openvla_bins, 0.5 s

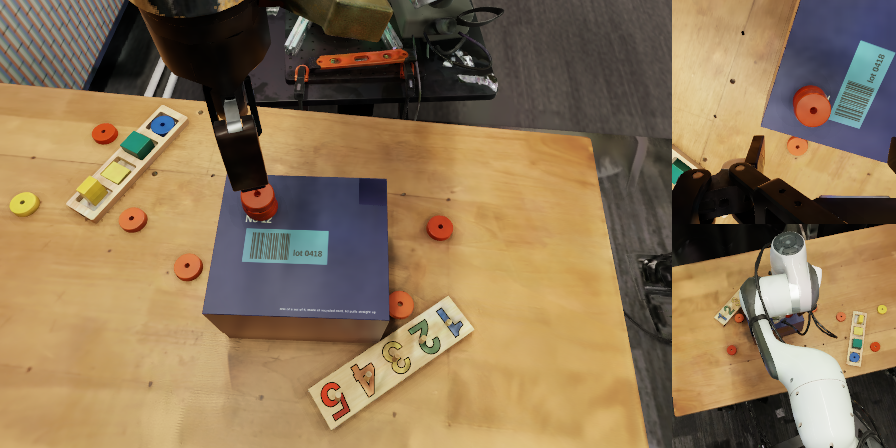R -83 -70 397, -1 45 89, 26 86 -43, 83. Camera 556, 1 -45 -89

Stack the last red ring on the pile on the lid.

128 128 128 128 128 128 255
